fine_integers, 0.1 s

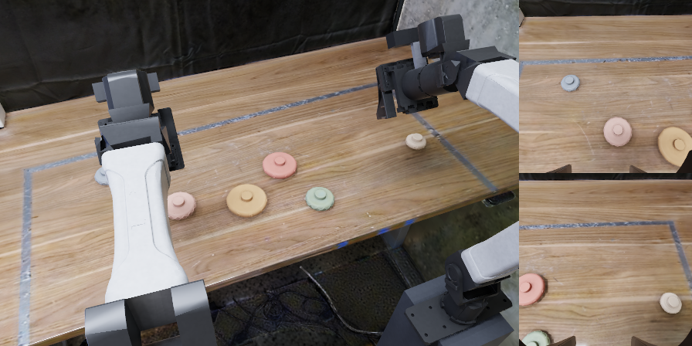R 344 -283 206, 74 -4 -67, -5 -100 0, 59. L 345 221 225, 76 -4 -65, -6 -100 0, 62. Camera -200 230 746, 65 -25 -72, -37 -93 0
34378,-28253,20578,28501,-666,12626,5872,34467,22139,22516,28299,-753,12982,6168

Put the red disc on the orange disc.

35384,-31255,16591,28642,-1534,11794,5443,35747,19047,19331,28407,-1311,12295,6633
